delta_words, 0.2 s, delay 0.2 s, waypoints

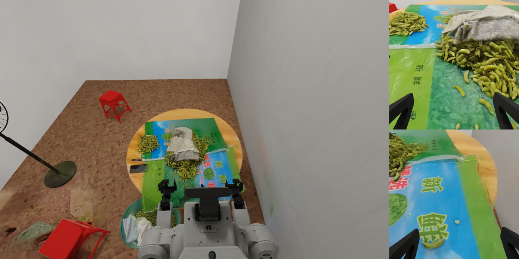R 302 1243 500, 1 39 92, 100 -4 1, 89. L -213 1222 492, -5 35 93, 100 0 5, 89. Camera 1370, 0 76 64, 100 0 0

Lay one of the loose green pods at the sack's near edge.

L right 5 down 3 away 3 tipnear 3 cw 7 close 56
